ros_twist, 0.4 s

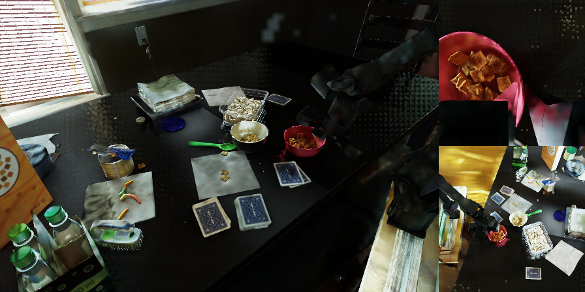R 227 -145 35, 22 -20 -96, -96 13 -25, 8. Camera 96 477 503, 50 -61 -61, -80 -60 -6

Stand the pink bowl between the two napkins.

twist: {linear: {x: -0.002, y: -0.001, z: 0.018}, angular: {x: -0.01, y: 0.00, z: 0.00}}
gripper: {position: 0.003}
